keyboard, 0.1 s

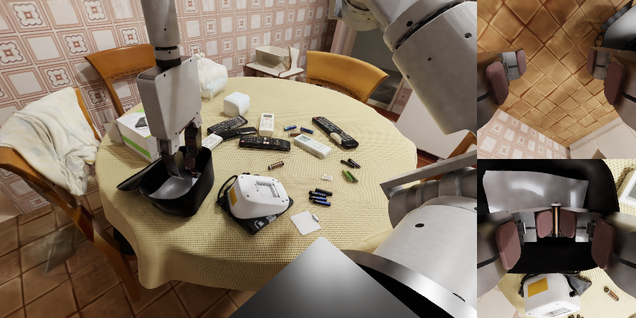R -133 411 449, 0 100 0, 35 0 94, 17. L -613 519 27, 7 100 -4, 99 -7 -8, 102. Base. Head -38 39. Camera 451, 0 63 78, 100 0 0

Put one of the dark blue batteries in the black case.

R> f3 s1 x1
